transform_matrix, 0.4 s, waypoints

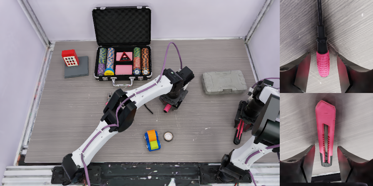R 204 -415 18, -1 1 -100, -42 -91 0, 40. L 321 -102 16, 20 -13 -97, -56 -83 -1, 48. Camera -156 19 971, 49 2 -87, 0 -100 -2
right matrix: 0.908 -0.418 -0.009 0.204 -0.418 -0.909 0.006 -0.415 -0.011 -0.002 -1.000 0.018; gripper: 0.040
left matrix: 0.802 -0.563 0.201 0.321 -0.548 -0.827 -0.128 -0.102 0.238 -0.007 -0.971 0.016; gripper: 0.048

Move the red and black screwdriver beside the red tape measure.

right matrix: 0.911 -0.412 -0.013 0.203 -0.412 -0.911 0.011 -0.415 -0.017 -0.004 -1.000 0.056; gripper: 0.044
left matrix: 0.803 -0.559 0.206 0.322 -0.544 -0.829 -0.130 -0.102 0.244 -0.008 -0.970 0.018; gripper: 0.010
